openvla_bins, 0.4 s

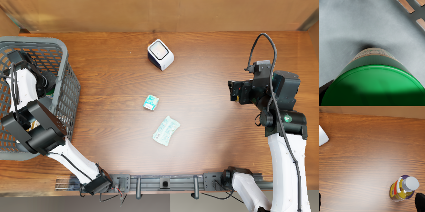R 294 -82 692, -8 -50 86, 99 -9 4, 95. L -486 -78 878, -18 13 97, 74 -64 22, 68. Camera 896, 0 -33 -95

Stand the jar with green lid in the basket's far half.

128 128 128 128 128 128 251 128 128 127 129 128 128 229
